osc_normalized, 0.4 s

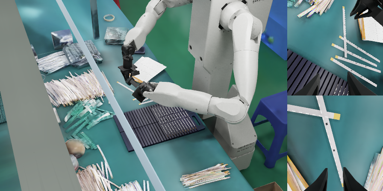R 474 -218 65, 11 16 -98, 98 17 13, 21. L 503 27 166, -2 -70 -71, -83 -39 40, 39. Camera 1083 1425 1556, -29 -67 -68, -92 40 0

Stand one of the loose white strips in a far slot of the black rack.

[0.002, 0.008, -0.084, -0.215, 0.140, 0.317, 0.51, -0.058, -0.090, -0.032, 0.024, 0.081, -0.109, 0.12]
